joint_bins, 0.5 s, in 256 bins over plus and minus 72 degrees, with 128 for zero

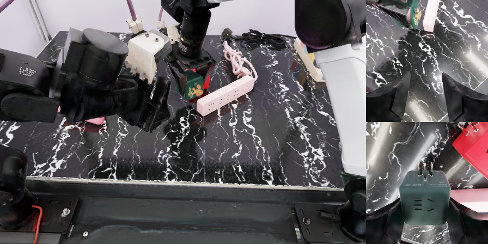R joints 41 127 107 -56 1 5, 344 -4 68, 20 15 -97, 58 -81 -1, 57. L joints -69 54 25 -2 -28 -10, 177 66 134, 72 -54 -43, -63 -78 -8, 53. Camera -201 4 464, 71 1 -70, 3 -100 1

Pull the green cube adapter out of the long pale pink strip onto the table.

131 137 129 139 129 131 139 128 128 128 127 128 128 155
